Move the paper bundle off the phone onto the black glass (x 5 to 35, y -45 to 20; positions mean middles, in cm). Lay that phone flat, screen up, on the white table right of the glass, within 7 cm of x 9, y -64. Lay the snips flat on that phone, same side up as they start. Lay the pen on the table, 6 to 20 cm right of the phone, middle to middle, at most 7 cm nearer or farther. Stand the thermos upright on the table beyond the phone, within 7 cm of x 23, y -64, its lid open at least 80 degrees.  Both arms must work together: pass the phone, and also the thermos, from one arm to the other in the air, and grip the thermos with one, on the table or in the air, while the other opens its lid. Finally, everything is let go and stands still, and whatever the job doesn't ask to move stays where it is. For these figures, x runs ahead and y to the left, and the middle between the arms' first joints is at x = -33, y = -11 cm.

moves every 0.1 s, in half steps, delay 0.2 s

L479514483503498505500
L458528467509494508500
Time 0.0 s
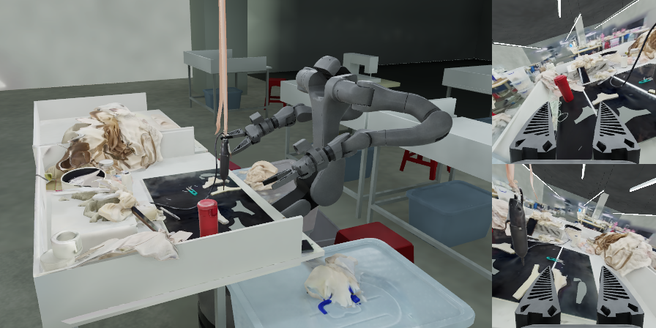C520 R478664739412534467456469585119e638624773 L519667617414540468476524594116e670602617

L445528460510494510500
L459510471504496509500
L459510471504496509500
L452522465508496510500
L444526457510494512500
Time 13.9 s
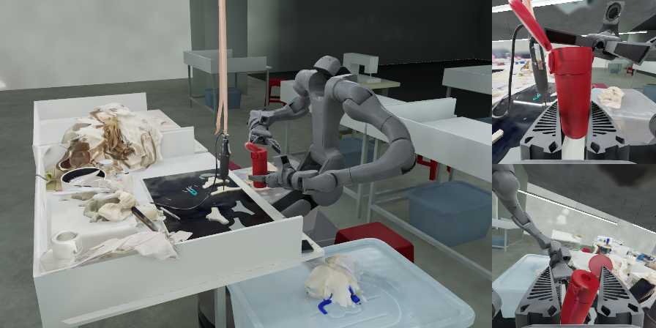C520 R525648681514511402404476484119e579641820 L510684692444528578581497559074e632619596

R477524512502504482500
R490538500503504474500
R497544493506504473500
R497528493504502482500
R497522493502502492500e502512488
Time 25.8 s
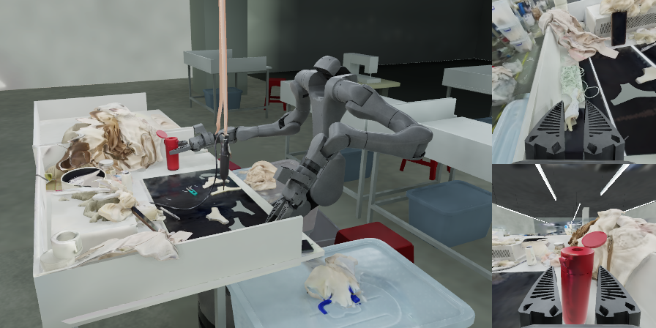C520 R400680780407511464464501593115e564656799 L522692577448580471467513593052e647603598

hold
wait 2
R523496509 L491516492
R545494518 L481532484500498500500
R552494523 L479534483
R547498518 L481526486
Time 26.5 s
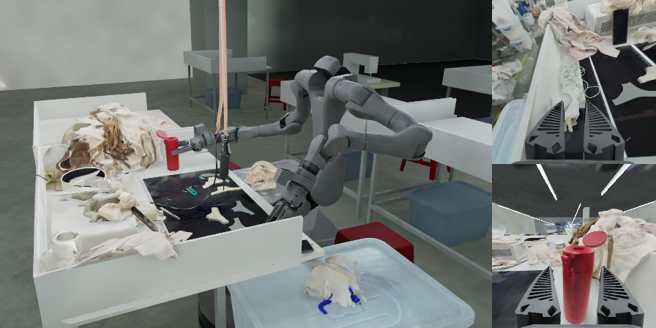C520 R404679781407511464463501593119e567656800 L521696576449581471466513593052e646603597

R539496516 L484522490
R522496511 L489510494
R519496508 L493508496
R518494510 L494514499
R518494512 L494514499
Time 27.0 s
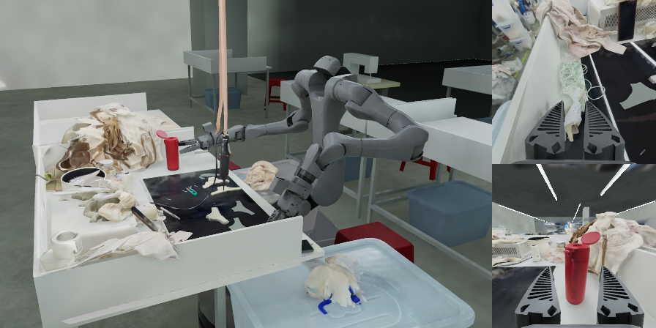C520 R412679783408511464463501593119e575654803 L519701574449581470466513593052e643603596

R514494509 L493508496
R511494508 L494506499
R509494508 L494506499
R509492508 L496508499
R511492508 L496506499
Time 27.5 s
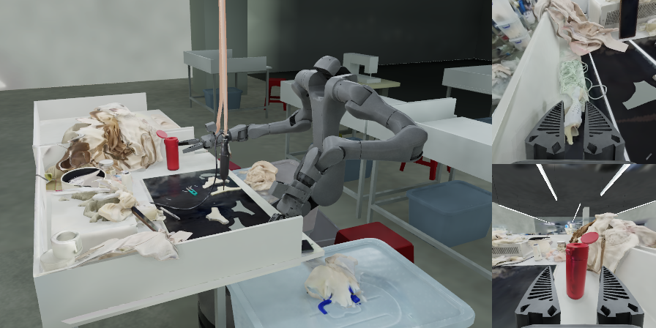C520 R416679785408511464463501593119e579653804 L518704573449581470466513593052e642604595

R511494508 L496506501
R505496505 L496504501
R501494504 L496500499500500502465
R499494504 L496500499500500502465
R499494506 L498500502500500500483
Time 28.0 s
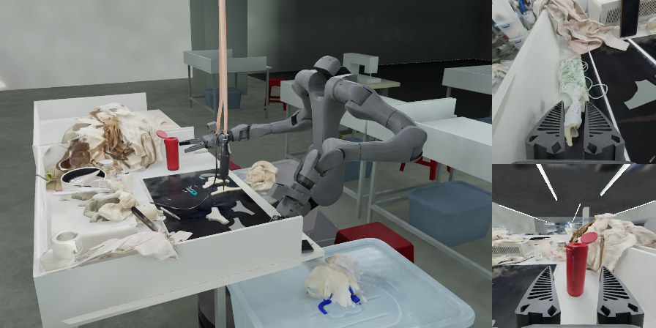C520 R418678785408511463463501593119e580653804 L518706573449580470465513593033e641604595

R499494506 L499500504500502500492
R499494506 L498500502500502500493
R499496504 L500502502500500500493
hold
hold
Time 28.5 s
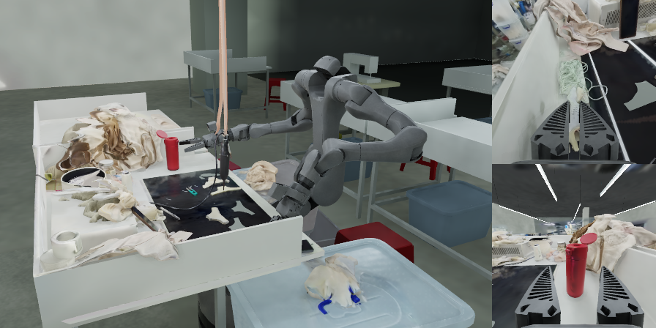C520 R418678786408511464464501593119e580653804 L517706573449580470466513593024e641604595

hold
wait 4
L492462511
L483424523500502500490
L459444530498508502490
L443484537498512500504
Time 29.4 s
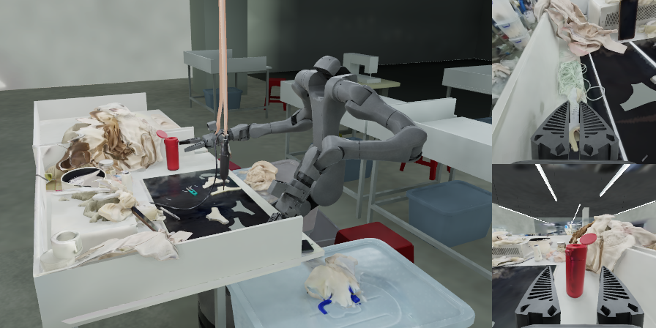C520 R417677786407511464464501593119e580653804 L516699576448580471465512593023e639603594

L436492533498512502500
L431486524495512503500e439484479
L430490530498512502500e435488480
L421480524497510504500
L438470503496506507500
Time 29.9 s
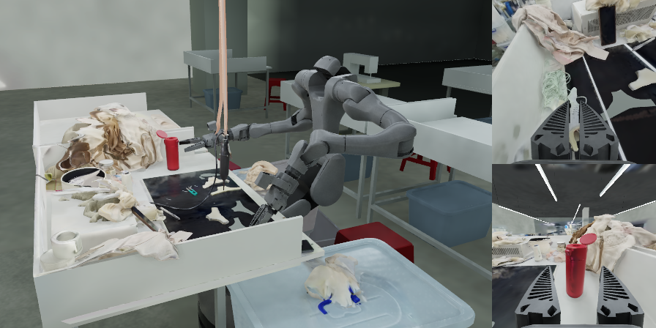C520 R417677786407511464464501593119e580653804 L504701588448582477477512597023e627599590

L434464500494506509500e467518493
L439494526497510504500e458562495
L416476529499510506500
L437474515499506506500
L444478513499506506500
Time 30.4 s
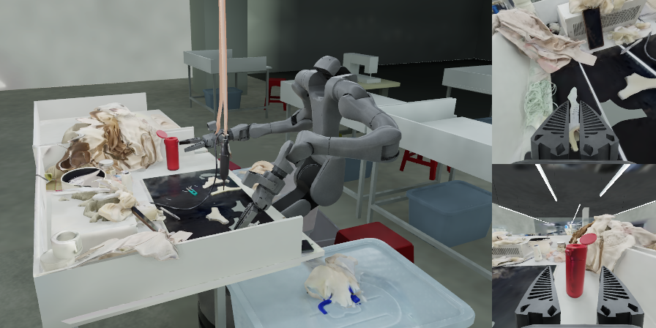C520 R417677786407511464464501593119e580653804 L490702595446582481484513598023e615603587

L455500517500508502500e466546507
L455498521500508502500e466542507
L465502521
L473498513500504502500
L484504501
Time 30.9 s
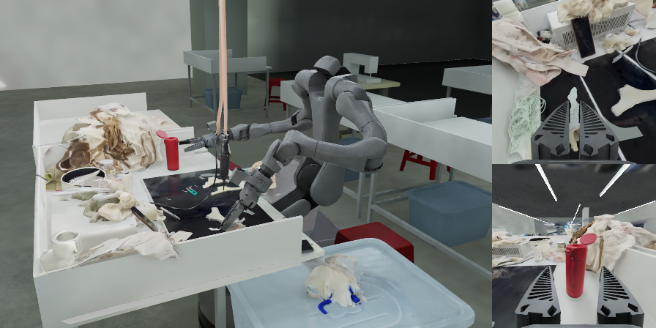C520 R417677786407511464464501593119e580653804 L479701600443581484490512599023e606612588

L492514498
L496516499
L494512499
L496510499
L496510499
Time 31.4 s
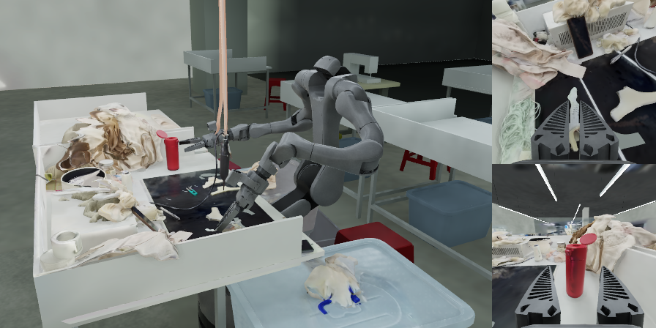C520 R417677786407511464464501593119e580653804 L477703601443580484491513599023e604615589

L496510499
L498510500
L498508500
L498506498
L500504498
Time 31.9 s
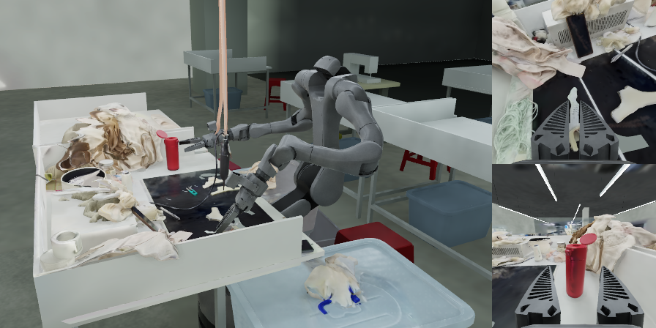C520 R417677786407511464464501593119e580653804 L476705601442580484491513599023e603616589

hold
hold
L500502498500500500538
L500502498500500500538
L500502498500500500524
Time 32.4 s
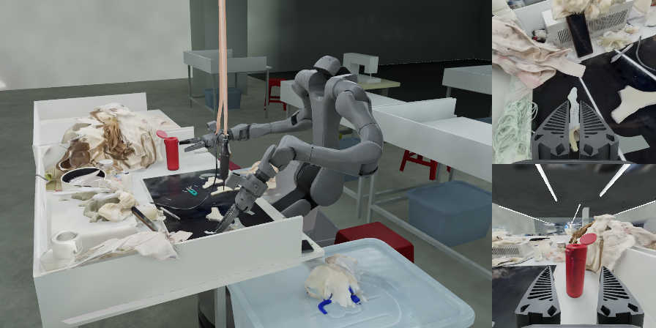C520 R417677786407511464464501593119e580653804 L476706601442580484491513599036e603616589

L500500498500500500506
hold
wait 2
L511458506
L520416512
L543420509498502500540
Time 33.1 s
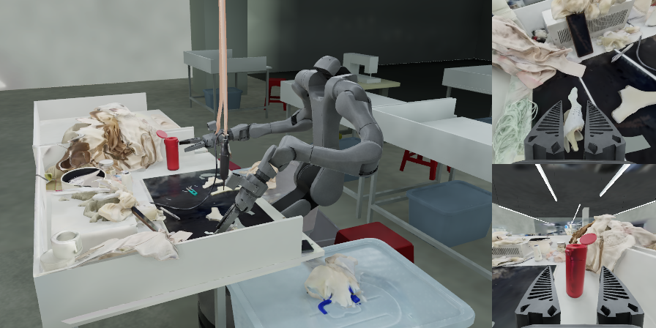C520 R417677786407511464464501593119e580653804 L477702601442580485490512599056e605613589

L562434507498502500540
L577470504498500498524
L581494503497500495508
L588512510499502494505
L589516513501502494500e579524523
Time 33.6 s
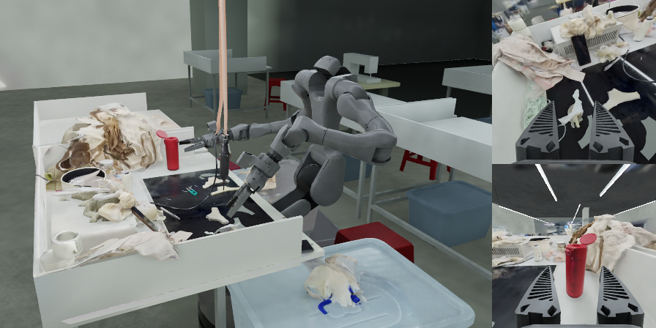C520 R417677786407511464464501593119e580653804 L489685601440578483490514599094e617604588

L595526514504502493500e580544529
L591518513504500493500
L590522511503500495500
L585518504504498499500
L581518503504496499500e587504543
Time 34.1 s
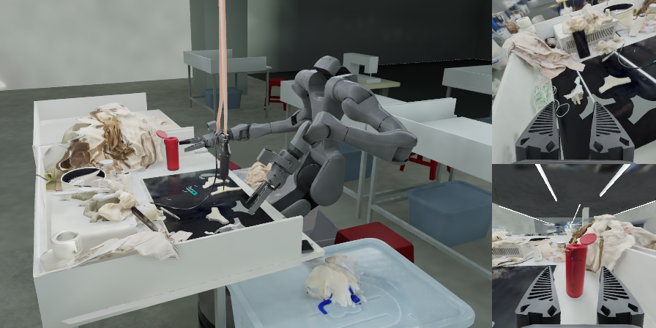C520 R417677786407511464464501593119e580653804 L508683601441579483490514599095e637606595

L578522498506494499500e588488547
L578534496506494499500
L575532491506492501500
L574530489508492502500e584476565
L573532483509490504500e582456564
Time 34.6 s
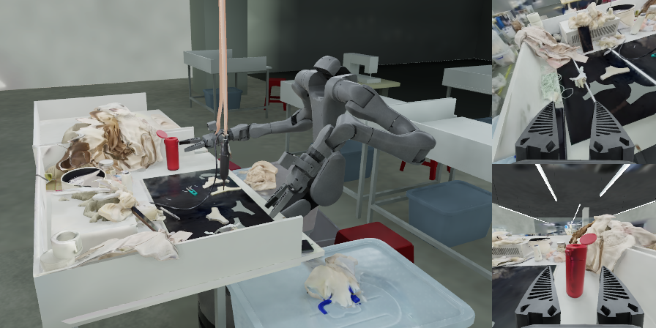C520 R417677786407511464464501593119e580653804 L525686598439578482485511598095e658609608

L573538483507490504500
L574536481507488504500
L570530478507488504500
L564526479507488504500
L544518485505492503500
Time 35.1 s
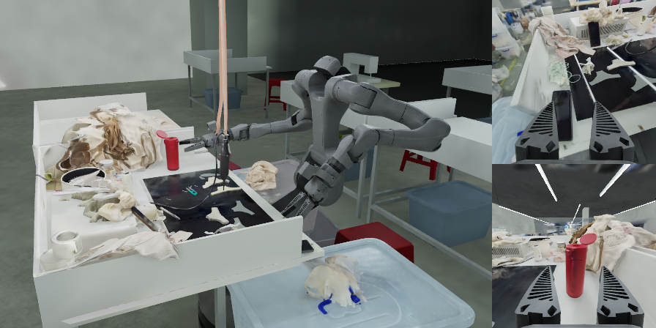C520 R417677786407511464464501593119e580653804 L541693593437576481476505597095e675603625

L535516487504494503500
L533516487504494503500e517510546
L533516489504494503500e514518548
L525510489504494503500
L516506491
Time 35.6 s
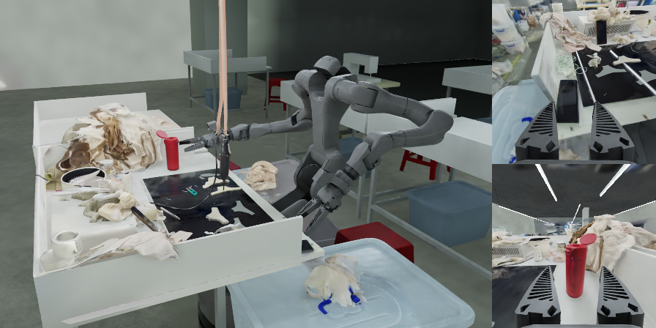C520 R417677786407511464464501593119e580653804 L551698589437575480471501596095e681601635

L516506493502496502500
L513506495e504516528
L511506496e502522527
L507504497
L507504497502498500500
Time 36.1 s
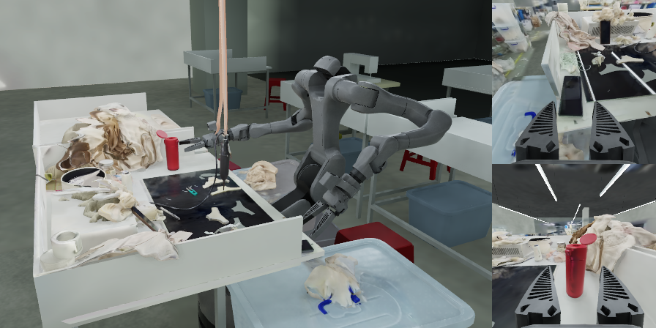C520 R417677786407511464464501593119e580653804 L555699588436574479469499595095e683602641

L509504496
L507502497500498502500e502516521
L505502497e500516520
hold
hold
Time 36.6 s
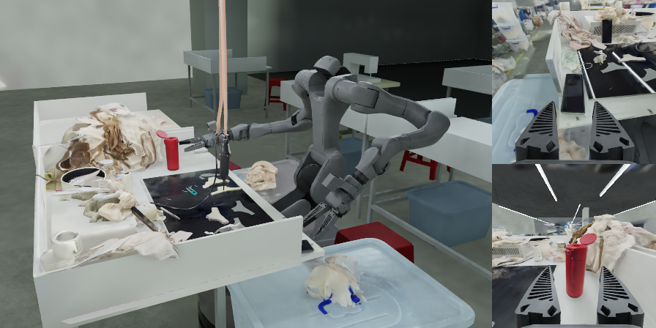C520 R417677786407511464464501593119e580653804 L557700587436574479468499595095e683605644

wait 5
L487516493500502500500
L478530489500504500500
L477528485
L482514488500504502500
L486512489
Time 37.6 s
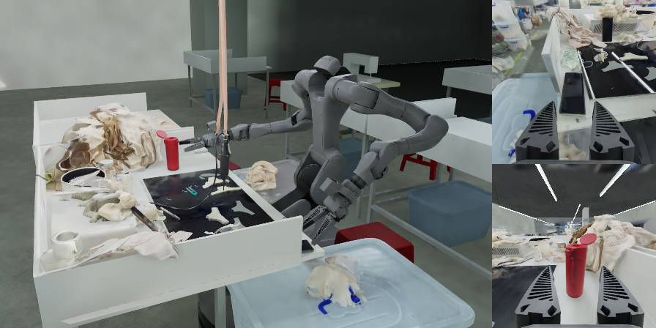C520 R417677786407511464464501593119e580653804 L554705586436574480469498595095e682608642

L488514491
L489512494
L491510492
L492508490
L494506491
